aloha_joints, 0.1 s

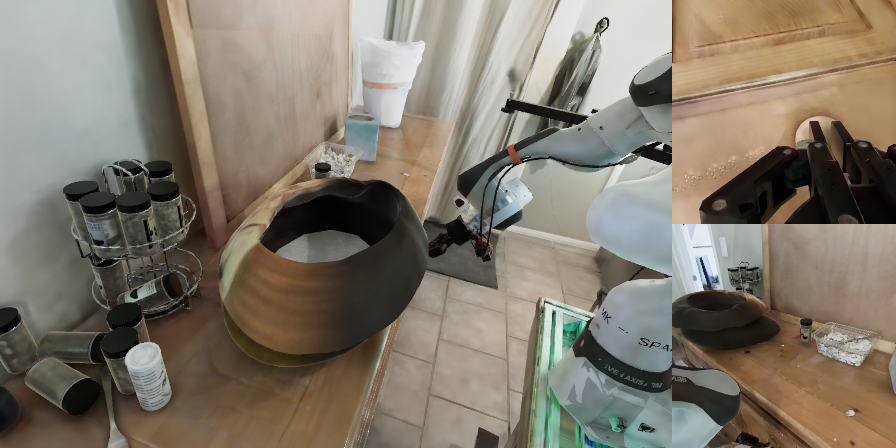R joints -100 60 44 -125 23 170 -99, 412 -365 109, 59 26 -76, -14 97 22, 12. Camera 240 594 789, 37 -76 -53, -88 -48 6
[-1.748, 1.042, 0.760, -2.182, 0.395, 2.972, -1.720, 0.14]

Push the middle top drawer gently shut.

[-1.687, 1.059, 0.754, -2.149, 0.405, 2.993, -1.701, 0.14]
